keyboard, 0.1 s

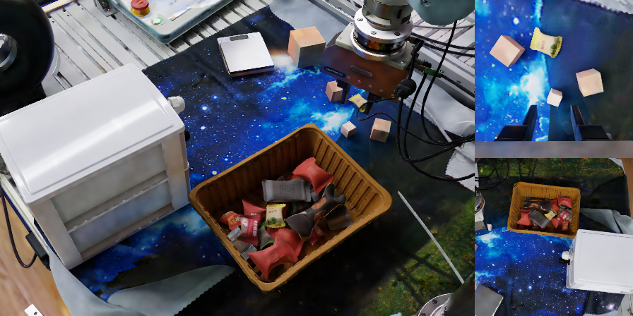R 228 650 631, 1 100 0, 83 0 -56, 40. Camera 724, 1 79 61, 100 -1 0

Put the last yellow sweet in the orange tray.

> d6 f2 w15 q10
